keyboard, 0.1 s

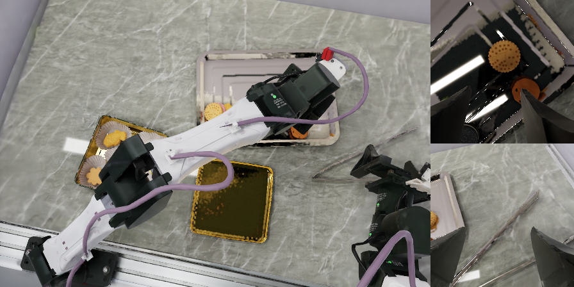R 358 650 126, 37 18 91, 92 9 -39, 83. L 180 703 260, 42 78 47, 74 1 -68, 64. Camera 767, -1 97 24, 100 1 0

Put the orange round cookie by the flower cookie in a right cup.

L> d2 f3 w1 x1
